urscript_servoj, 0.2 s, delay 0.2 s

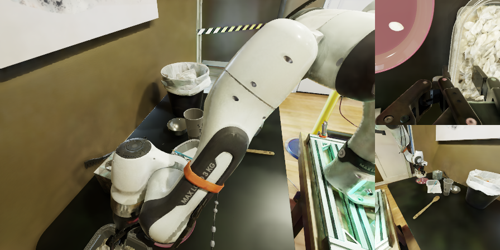R joints 37 54 -2 -90 15 158 21, 617 433 64, 17 21 -96, -4 98 21, 36. Camera 344 561 650, 33 -73 -60, -92 -39 -4
servoj([0.6405, 0.9378, -0.0379, -1.5695, 0.2545, 2.7635, 0.3592])
rq_move(152)

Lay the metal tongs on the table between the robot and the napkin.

servoj([0.6446, 0.8624, -0.0510, -1.6047, 0.2440, 2.7209, 0.3569])
rq_move(153)
